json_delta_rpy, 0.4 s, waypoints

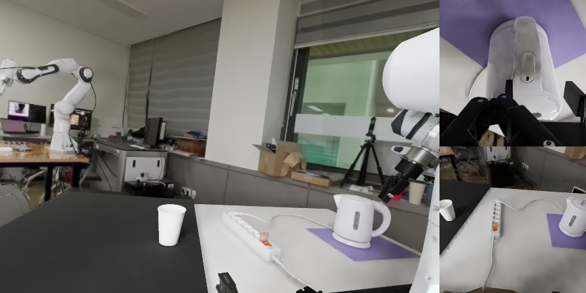R 503 -501 198, 29 35 -89, -76 65 1, 61. Camera -154 377 364, 96 -29 -5, -28 -95 12

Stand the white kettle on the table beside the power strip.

{"arm": {"position": {"x": 14.9, "y": 3.9, "z": -62.3}, "rotation": {"roll": 5.5, "pitch": -4.9, "yaw": 0.1}, "grip": 0.70}}
